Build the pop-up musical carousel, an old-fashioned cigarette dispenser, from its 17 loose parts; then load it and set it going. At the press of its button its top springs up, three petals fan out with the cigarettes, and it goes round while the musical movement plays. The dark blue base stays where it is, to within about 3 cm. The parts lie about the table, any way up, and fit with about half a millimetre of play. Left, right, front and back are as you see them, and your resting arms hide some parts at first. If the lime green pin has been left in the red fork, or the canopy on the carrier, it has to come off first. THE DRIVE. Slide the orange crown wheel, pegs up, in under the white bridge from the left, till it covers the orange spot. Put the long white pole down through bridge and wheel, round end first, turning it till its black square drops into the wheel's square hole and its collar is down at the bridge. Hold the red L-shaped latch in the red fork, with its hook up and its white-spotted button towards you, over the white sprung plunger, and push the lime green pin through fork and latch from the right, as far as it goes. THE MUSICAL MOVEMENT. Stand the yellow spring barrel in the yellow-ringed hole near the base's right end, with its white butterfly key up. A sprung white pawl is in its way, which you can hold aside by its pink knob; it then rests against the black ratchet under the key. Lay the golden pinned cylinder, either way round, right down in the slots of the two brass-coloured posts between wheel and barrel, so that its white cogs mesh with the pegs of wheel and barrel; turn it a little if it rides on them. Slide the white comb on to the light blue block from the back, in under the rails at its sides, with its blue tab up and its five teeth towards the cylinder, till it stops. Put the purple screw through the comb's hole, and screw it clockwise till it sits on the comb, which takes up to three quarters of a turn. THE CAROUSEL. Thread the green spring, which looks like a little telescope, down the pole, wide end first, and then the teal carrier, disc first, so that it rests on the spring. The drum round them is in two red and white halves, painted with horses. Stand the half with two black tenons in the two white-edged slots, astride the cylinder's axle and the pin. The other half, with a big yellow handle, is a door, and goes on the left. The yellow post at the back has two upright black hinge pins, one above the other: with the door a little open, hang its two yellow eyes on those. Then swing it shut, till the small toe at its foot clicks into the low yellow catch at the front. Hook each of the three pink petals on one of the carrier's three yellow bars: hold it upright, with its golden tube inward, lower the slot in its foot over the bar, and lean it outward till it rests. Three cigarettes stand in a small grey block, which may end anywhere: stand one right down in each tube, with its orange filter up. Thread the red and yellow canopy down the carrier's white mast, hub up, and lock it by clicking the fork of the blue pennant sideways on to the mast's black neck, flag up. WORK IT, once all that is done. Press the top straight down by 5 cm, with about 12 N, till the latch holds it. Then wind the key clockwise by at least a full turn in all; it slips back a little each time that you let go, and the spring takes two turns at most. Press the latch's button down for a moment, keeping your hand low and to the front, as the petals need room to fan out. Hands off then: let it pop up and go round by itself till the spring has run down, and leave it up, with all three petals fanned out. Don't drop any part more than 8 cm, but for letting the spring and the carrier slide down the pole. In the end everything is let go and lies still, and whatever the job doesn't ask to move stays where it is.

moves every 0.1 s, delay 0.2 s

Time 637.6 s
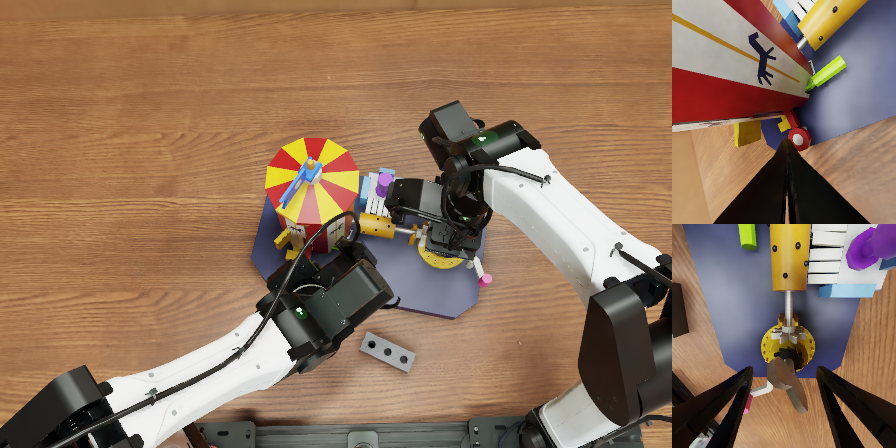C571 R544699315500600501513499599065 L490700302488576564555559440000

R504496503502497499500
R504496503
R504496503
R503496503
